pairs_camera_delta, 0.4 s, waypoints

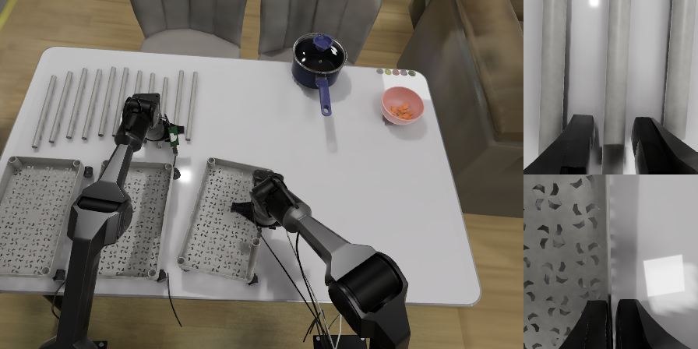R 5 114 922, -6 38 93, 98 20 -2, 2. L -286 -105 1065, -9 15 99, 100 1 9, 22. Camera 919, 8 -48 -88

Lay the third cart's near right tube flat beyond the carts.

R: position x=+4 y=+3 z=+2 rotation rx=-1.0 ry=+0.5 rz=-0.3 grip=-2 | L: position x=+10 y=+7 z=-47 rotation rx=+3.7 ry=+2.1 rz=-6.3 grip=-1
